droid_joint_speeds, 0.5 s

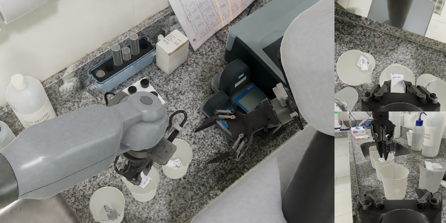R joints 20 -9 -97 132 46 9 -21, 269 -89 85, 31 84 -44, 94 -35 -1, 89. L joints 124 60 -87 -126 -13 13 63, 293 78 94, 0 1 -100, -31 95 1, 28. Camera -8 238 1016, 38 -30 -87, -62 -79 0

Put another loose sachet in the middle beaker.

[0.00, 0.00, 0.00, 0.00, 0.00, 0.00, 0.00, 0.00, 0.10, 0.05, 0.09, 0.03, 0.02, 0.18, -0.13, 0.72]
